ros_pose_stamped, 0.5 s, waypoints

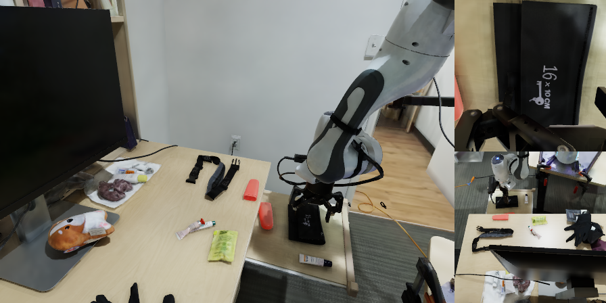R 410 -334 -38, 0 0 -100, -91 -42 0, 88. Camera 266 379 526, 49 -74 -46, -82 -57 5
pose: {position: {x: 0.4097, y: -0.3336, z: -0.0379}, orientation: {x: -0.842, y: 0.539, z: -0.002, w: 0.001}}
gripper: {position: 0.0876}

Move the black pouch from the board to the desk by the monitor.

pose: {position: {x: 0.4133, y: -0.3392, z: -0.0564}, orientation: {x: -0.842, y: 0.540, z: -0.003, w: -0.001}}
